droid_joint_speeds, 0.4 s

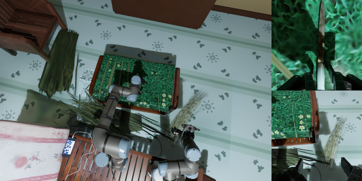R joints -72 -54 -112 -78 83 16, 372 -293 625, 46 1 -89, 1 -100 -1, 88. L joints -90 -112 -84 -75 90 19, 636 109 397, 0 -1 -100, -33 -94 1, 38. Camera 238 12 1696, 30 8 -95, 24 -97 0

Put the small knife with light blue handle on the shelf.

[0.00, 0.00, 0.00, 0.00, 0.00, 0.00, 0.00, 0.00, -0.01, 0.02, -0.02, 0.00, 0.00, 1.00]
